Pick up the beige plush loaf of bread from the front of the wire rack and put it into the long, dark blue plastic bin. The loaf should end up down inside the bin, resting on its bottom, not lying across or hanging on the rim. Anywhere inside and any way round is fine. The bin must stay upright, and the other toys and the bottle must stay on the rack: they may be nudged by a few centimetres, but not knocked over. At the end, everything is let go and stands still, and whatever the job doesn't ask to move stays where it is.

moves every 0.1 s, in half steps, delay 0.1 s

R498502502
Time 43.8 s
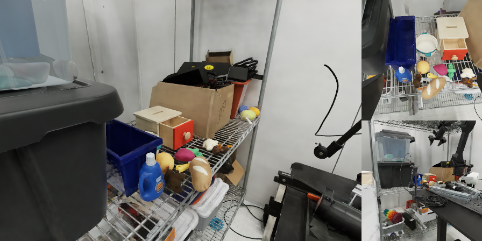C522 R532475328442565549565501576087

R496508504502496496500
R492514508504494492500
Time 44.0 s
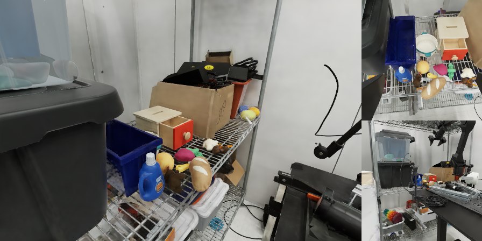C522 R532475328442565549565501576086

R488520512508490488500
R483528515511486484500
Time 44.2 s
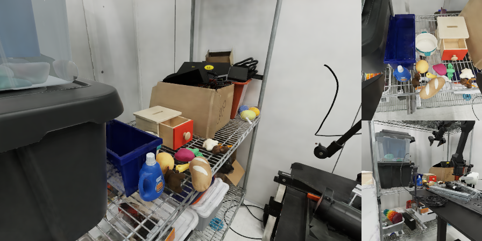C522 R531477329442566548563498578086

R479534519513482480500
R475542521515480477500
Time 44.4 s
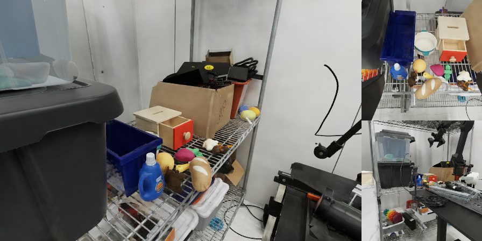C522 R529480331443567548558492581086

R473548523517478475500
R473554525519474473500
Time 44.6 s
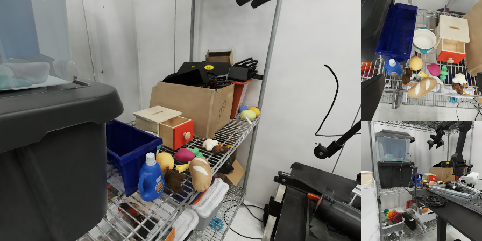C522 R526484333445569547551483584086

R473560525519470471500
R473566525519468469500
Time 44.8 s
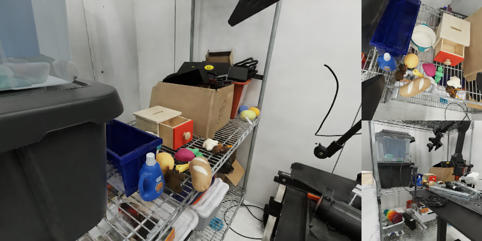C522 R524490335447571546540473588086

R471572525519468469500
R471576523521464467500
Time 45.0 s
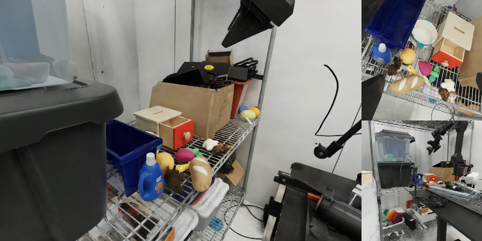C522 R521496338450574545527464589086

R475580521521462465500
R477582519521460465500
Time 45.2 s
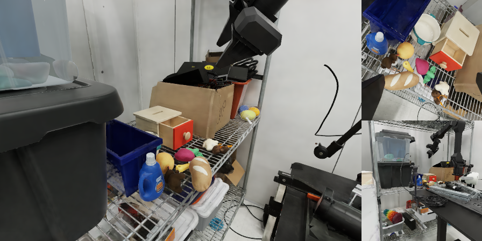C522 R519504340452576544510456589086

R479586515521460465500
R481590513519458465500
